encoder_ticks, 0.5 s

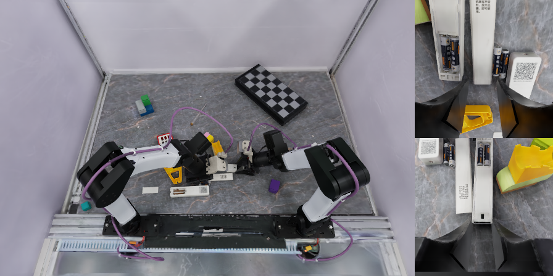R joints 22 96 28 15 -56 -47, 224 -80 23, 1 89 -45, 100 -2 -1, 29. L joints -47 94 49 -29 13 37, 187 74 22, 1 -35 -93, -100 -6 1, 42. Camera -161 7 953, 49 3 -87, 1 -100 -3
2293,3142,2367,2215,1414,1518,29,1509,3119,2609,1717,2193,2471,42

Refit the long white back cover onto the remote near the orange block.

2293,3142,2367,2215,1414,1518,19,1511,3129,2605,1726,2192,2473,42
